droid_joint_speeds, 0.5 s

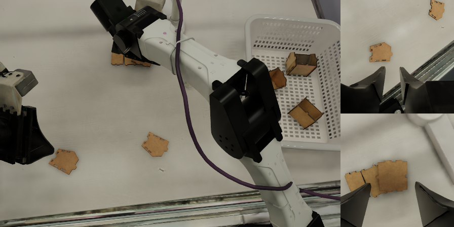R joints 41 142 124 -47 33 50, 463 8 42, 61 -19 -77, -28 -96 1, 73. L joints -8 54 38 -44 27 -1, 187 200 117, 37 -52 -77, -34 -85 41, 23. Camera 21 5 719, 37 -9 -93, -2 -100 9

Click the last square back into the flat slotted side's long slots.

[-0.03, -0.07, -0.26, 0.29, -0.11, -0.01, 0.15, 0.00, 0.00, 0.00, 0.00, 0.00, 0.00, 0.74]
